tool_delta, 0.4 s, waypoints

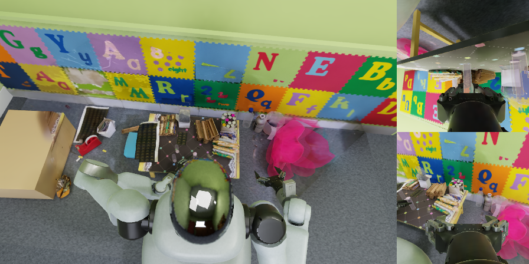R 349 1128 404, -19 58 79, 97 -1 24, 102. L -1 1281 531, 58 27 77, -80 0 60, 21. Camera 1342, 1 88 48, 100 -2 0

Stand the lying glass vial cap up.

L500500500500501500491
